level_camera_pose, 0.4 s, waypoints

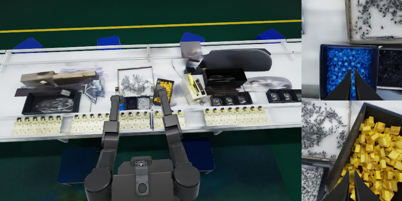R 64 1199 655, -12 83 55, 98 1 20, 8. L -280 1239 590, -6 93 35, 100 3 8, 6. Camera 1329, 0 90 43, 100 0 0
R516800414488583555598501520008 L430810398494593535600503508006

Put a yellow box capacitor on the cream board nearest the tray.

R516800414488583555598501520000 L422814395483596522598514514015
